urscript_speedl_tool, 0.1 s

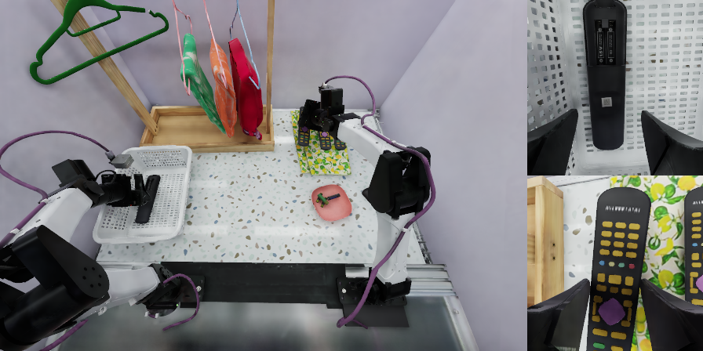R 180 599 570, -18 60 78, 96 28 1, 51. L -437 630 252, 3 84 55, 100 -3 0, 69. Camera 703, 0 88 47, 100 0 0

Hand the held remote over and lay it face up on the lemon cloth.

speedl(in_tool([0.039, 0.015, 0.069, -0.14, -0.01, -0.28]), a=5) # right
rq_move(223) # right
speedl(in_tool([0.000, 0.000, 0.000, 0.01, -0.01, -0.02]), a=5) # left
rq_move(52) # left
